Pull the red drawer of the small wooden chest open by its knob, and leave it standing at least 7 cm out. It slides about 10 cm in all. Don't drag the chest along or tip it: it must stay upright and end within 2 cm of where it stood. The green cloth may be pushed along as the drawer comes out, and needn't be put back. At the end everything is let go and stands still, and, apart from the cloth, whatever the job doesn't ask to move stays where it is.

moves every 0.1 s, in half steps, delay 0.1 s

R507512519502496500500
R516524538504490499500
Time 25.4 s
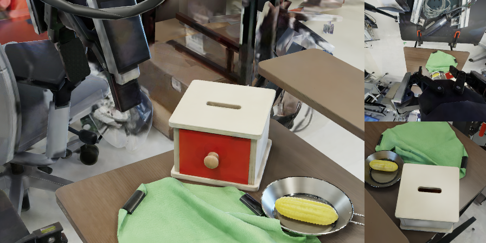C531 R482563359519598499443512581088e373462300

R525540561508484499500
R531552574508480499500
R533554574508480501500
R536556578510480501500
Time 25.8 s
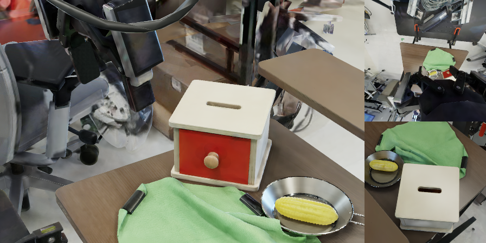C531 R485570369521598504437510577088e382460304

R540554581510478501500
R545552584510478501500
R538540567508482501500
R540542569508482501500
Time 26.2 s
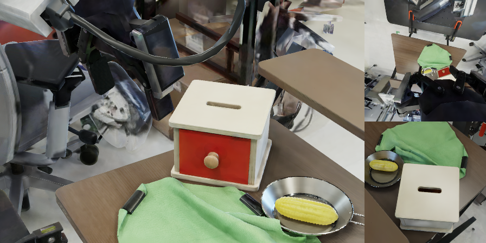C531 R488576378521597509430508571088e391457310

R543544573510480501500
R544548583510478501500
R538540565508484501500
R540544567508482499500
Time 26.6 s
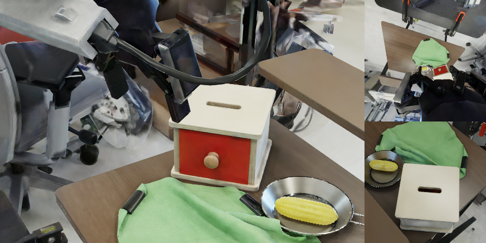C531 R491583387520597515424506565088e402457316

R545548572508482499500
R546552580510478499500
R542542565508482499500
R544548566508482497500
